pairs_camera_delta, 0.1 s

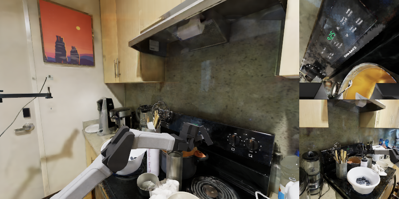R 207 248 720, 40 13 91, 38 88 -30, 24. Camera 517, 0 -99 -12

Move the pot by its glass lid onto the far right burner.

position x=-12 y=-5 z=+20 rotation rx=+0.2 ry=+0.1 rz=-0.7 grip=-1
